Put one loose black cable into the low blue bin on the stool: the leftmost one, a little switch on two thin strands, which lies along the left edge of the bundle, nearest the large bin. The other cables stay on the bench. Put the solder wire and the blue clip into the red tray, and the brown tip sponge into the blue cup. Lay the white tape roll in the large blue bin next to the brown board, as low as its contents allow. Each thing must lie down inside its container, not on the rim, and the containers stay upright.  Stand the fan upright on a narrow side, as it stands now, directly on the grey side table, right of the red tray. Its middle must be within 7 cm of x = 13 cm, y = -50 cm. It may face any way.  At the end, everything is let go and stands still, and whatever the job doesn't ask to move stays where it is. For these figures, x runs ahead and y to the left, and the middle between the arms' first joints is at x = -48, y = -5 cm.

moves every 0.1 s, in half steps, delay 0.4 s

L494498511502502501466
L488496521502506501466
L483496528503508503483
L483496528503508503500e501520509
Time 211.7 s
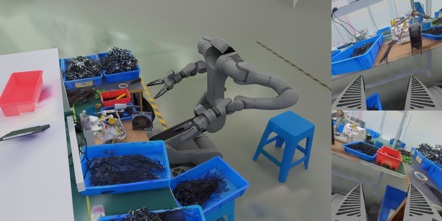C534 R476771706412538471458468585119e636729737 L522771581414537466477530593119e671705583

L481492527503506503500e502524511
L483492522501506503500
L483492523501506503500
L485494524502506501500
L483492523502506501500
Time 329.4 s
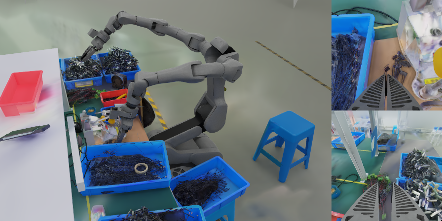C534 R360715720433564462450499587034e493680758 L439769561465593486481508598002e540658585

L523498506503500499500
L526496505503500499500
L525494501503498499500
L527496501
L525496501503498499500
L526496503
L529498502503500499500e525494473
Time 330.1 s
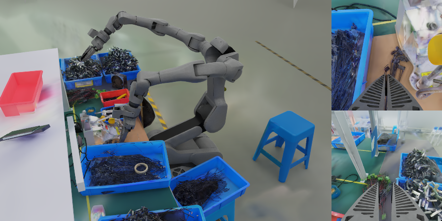C534 R360715720433564462450499587034e493680758 L443769563467593488481506598002e543655582

L527498501e527496472
L528498500503498499500
L527496501503498499500
L526496503504498500500
L526498503
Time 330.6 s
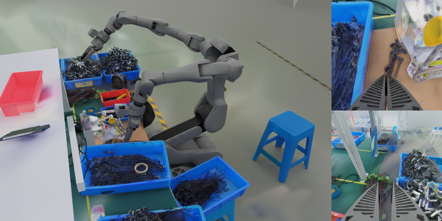C534 R360715720433564462450499587034e493680758 L450768565468594490481504598002e549652577

L527498501503498499500
L527496501
L527498501503500499500
L526498503e525502477
L528498504503498499500e526504476
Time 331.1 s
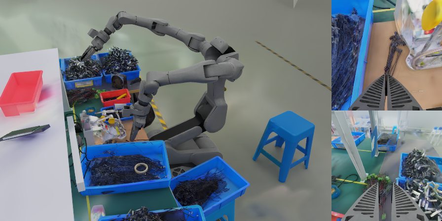C534 R360715720433564462450499587034e493680758 L458768566469595492480502598002e555650572

L530498507505498498500
L530500505
L530498505
L530500505503500499500
L526496503504498500500
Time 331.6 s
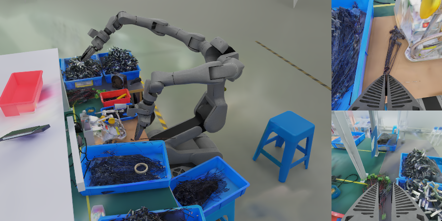C534 R360715720433564462450499587034e493680758 L465767568471595494480500598002e561650568

L528498504
L519500501
L516500502503500499500
L523500502
L530500505503498497500
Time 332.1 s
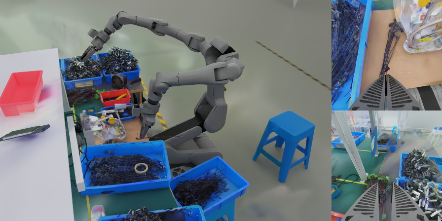C534 R360715720433564462450499587034e493680758 L472766570472596497480497598002e567649564

L530498505
L528498504503500499500e528510483
L528498506504500500500e528512483
L532502505
L534502506503498497500
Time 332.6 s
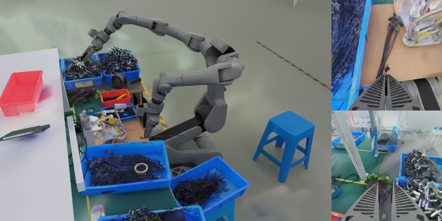C534 R360715720433564462450499587034e493680758 L478766571473596499479495598002e571649562

L530500505
L529500502503498497500
L530500500
L532502501503498497500
L533502504
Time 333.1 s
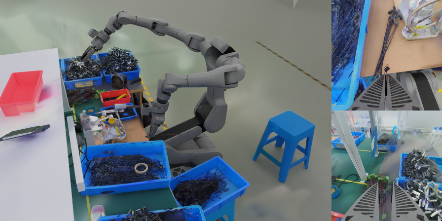C534 R360715720433564462450499587034e493680758 L485765573474597501479493598002e578650559

L532502501503500497500
L532500501
L532502501503498497500e522492499
L532504501e520488503
L523498496501498498500
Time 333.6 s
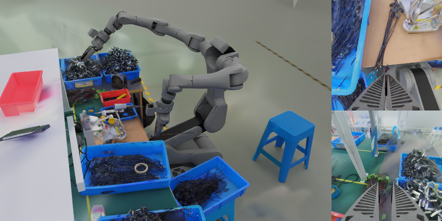C534 R360715720433564462450499587034e493680758 L492765574476597503478491597002e583651557

L520496492
L528502493501496498500
L532506495
L529504496501498496500e516492502
L530504494501498496500e512484507
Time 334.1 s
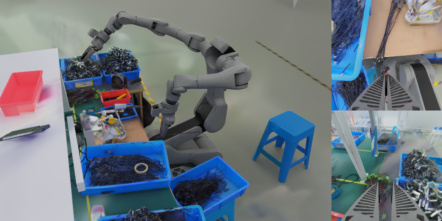C534 R360715720433564462450499587034e493680758 L500766574479598505477490597002e588650556

L524498492501498498500
L521500489501498498500
L525508486500496496500
L527510484500496496500
L525510484499496497500
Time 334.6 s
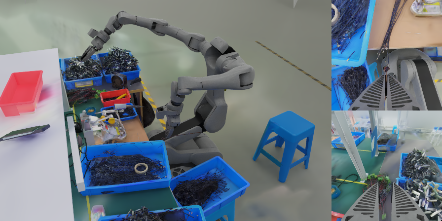C534 R360715720433564462450499587034e493680758 L508767573482598506474489596002e593650556

L525510486500496496500e511492504
L525510486e509488505
L520504480499496497500
L520504480
L520510480497496497500
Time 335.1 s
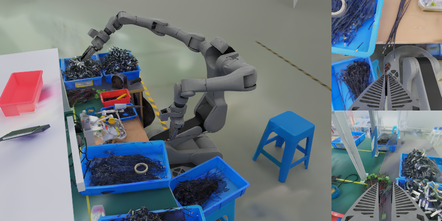C534 R360715720433564462450499587034e493680758 L514769570485599506471490595002e597651555

L519512477498496495500
L519514477498494495500
L522514476498494495500
L519514477499496497500
L517512477499496497500
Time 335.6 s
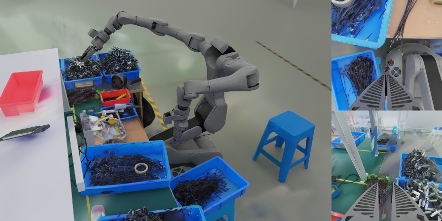C534 R360715720433564462450499587034e493680758 L520771566487599504468492594002e600651555

L518514475498494495500e497496503
L518514475498494495500e494492504
L514512473497496497500
L511512470495496496500
L513516471495494496500
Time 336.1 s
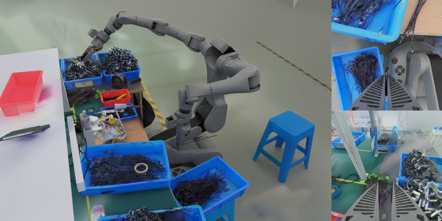C534 R360715720433564462450499587034e493680758 L525774561491600503464494593002e601652554

L516518469496494494500
L514518469498494495500
L514518469497496497500
L515516471497496497500
L516516474498496495500
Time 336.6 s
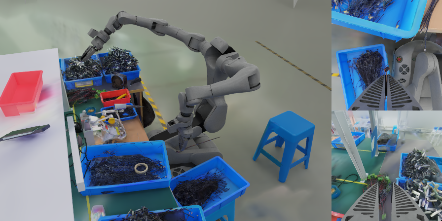C534 R360715720433564462450499587034e493680758 L528777556494600500461497592002e600652555

L517518472496496494500
L515518471496496494500
L514516469496494494500
L514516469496494494500
L513516471497496497500e496512494
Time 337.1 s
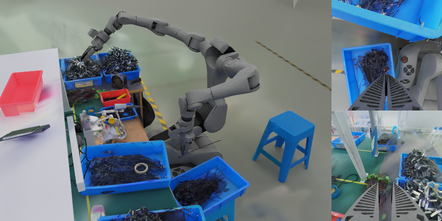C534 R360715720433564462450499587034e493680758 L531780549498600498457500590002e598653554

L510516472497496497500e498514495
L514518473496496494500
L517520472496494494500
L515518471495494496500
L512518468495494496500
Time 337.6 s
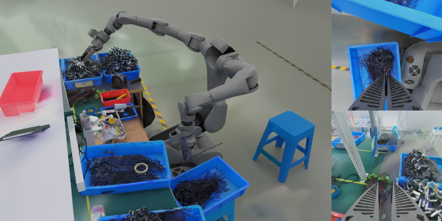C534 R360715720433564462450499587034e493680758 L534783543501600496454504589002e596654554

L514520469495496496500
L514518469495496496500
L511516470495494496500
L509516469494494498500
L509516469494496498500e498518493
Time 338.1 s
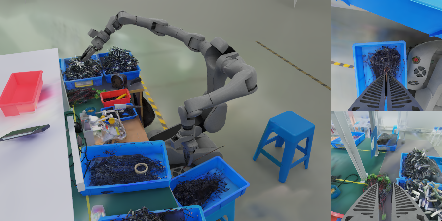C534 R360715720433564462450499587034e493680758 L537787538505600493451509587002e594656553

L511518470497496497500
L517522472497494497500
L518522475495494496500
L514520473492494497500
L516522469492496497500
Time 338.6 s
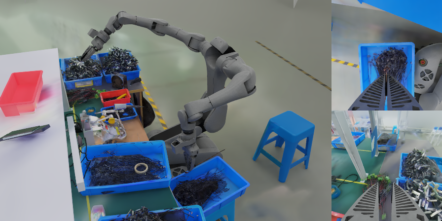C534 R360715720433564462450499587034e493680758 L539790531508599490448513585002e593658552

L514522469492496497500
L513522471494494498500
L513520471494494498500
L510518472494496498500
L510520472492496499500
